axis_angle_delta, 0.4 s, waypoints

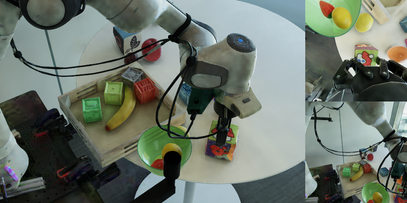R 572 -292 61, -3 -1 -100, 73 68 -3, 69. Camera 12 -795 1027, 36 56 -75, 84 -54 0

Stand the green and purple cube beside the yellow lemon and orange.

position: 0.5 -0.2 -0.2; rotation: 0.35 -0.90 -0.26 2.0; gripper: 2.9
